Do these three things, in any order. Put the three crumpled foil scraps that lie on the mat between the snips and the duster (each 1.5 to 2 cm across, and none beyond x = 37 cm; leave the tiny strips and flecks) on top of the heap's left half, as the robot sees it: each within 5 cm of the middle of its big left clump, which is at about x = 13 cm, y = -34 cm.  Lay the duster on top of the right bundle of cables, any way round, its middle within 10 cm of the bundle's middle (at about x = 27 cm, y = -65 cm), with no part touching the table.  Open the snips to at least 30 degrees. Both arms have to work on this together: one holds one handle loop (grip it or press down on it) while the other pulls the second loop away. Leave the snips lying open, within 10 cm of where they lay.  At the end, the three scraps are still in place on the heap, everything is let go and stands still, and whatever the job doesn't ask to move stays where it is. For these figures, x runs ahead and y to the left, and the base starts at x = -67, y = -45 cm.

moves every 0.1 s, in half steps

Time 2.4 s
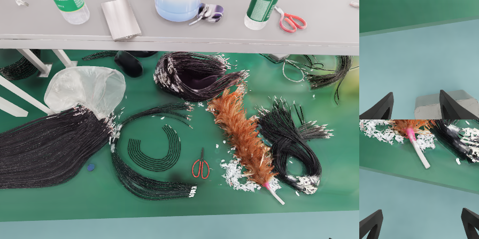C566 R621658212483576563596500526089e696625091 L561662201504593536599500488052e497615092 E500544

R493474520e522418545 L497474520490496505500e435356595
R496470530494500496500 L501476520484496507494e391282677
R481476527486496495500 L505486518474498505494e396278697
R460476528488494499500e479480561 L490486536472496509500e415284710
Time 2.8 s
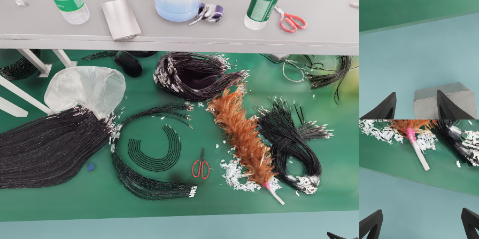C566 R619656216485581557596498528089e696617100 L567659202505595531599499485046e493601104 E500544

R467476520496496502500e499480550 L474488539474492509500e426298694
R483482517496498500500 L470490537469492510495e440304685
R501488522496500498500 L464492534467492510494e453312676
R489494513494498498500e506480540 L458490538467490512500e463320664
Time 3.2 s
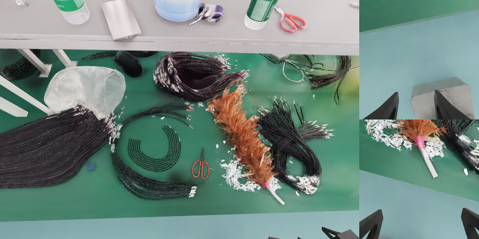C566 R615654219484583554595499530089e694614108 L571659203506597525599498483040e490591116 E500544

R483490511494498500500e512474545 L456486542469490512500e472330653
R485482517 L454482544471490511500e481338641
R499480524500500498500 L454480542473490511500e487348628
R497490514496500498500e510476535 L456480542475490511500e494362616
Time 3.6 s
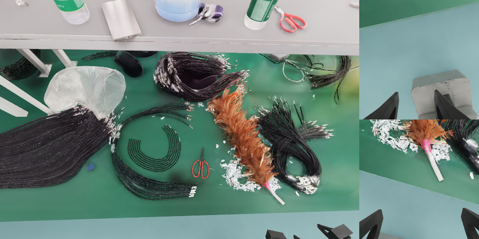C566 R612652221484584551595500531089e695612114 L571660204504599516599499483040e488580127 E500544

R491492510e516472539 L462476544478490509500e501376602
R491488510 L466476540484492507500e504400580
R509484516 L470476537490492505500e503422560
R510494507 L482476531494494504500e504446540
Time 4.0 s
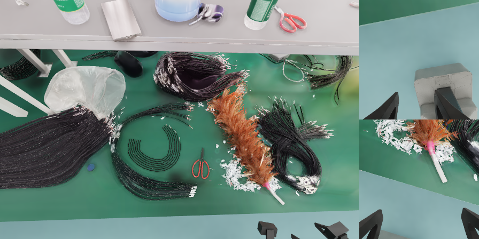C566 R609651222483585550595500532089e696609119 L567660206500600508599501486040e488570136 E500544

R506496500 L491480526e503470520
L499486516
hold
L502504492
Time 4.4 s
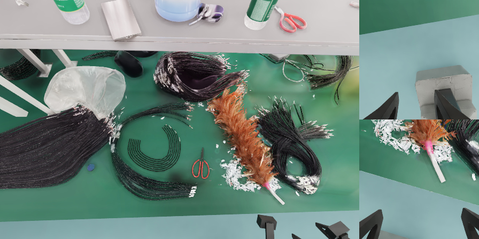C566 R610651222483585550595500532089e696609119 L565656211499600508599502488040e488566139 E500544

L502502494
hold
hold
hold
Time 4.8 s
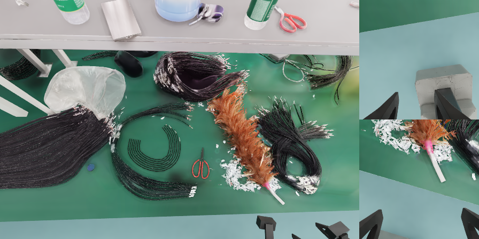C566 R610651222483585550595500532089e696609119 L565657210499600507599502488040e488566139 E500544

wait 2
B505501500
B510503500
B514504500
L500496502 B518505500
L500496502 B519506500
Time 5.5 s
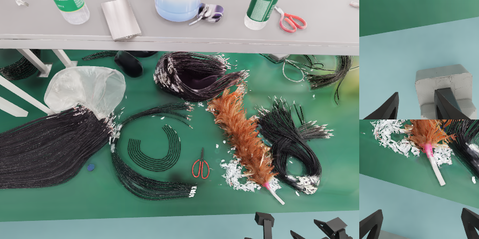C566 R609652225483585550595500532089e695609122 L564657213499600507599502488040e487566142 E500544

B519506500
L500496502 B519506500
B518506500
B518506500
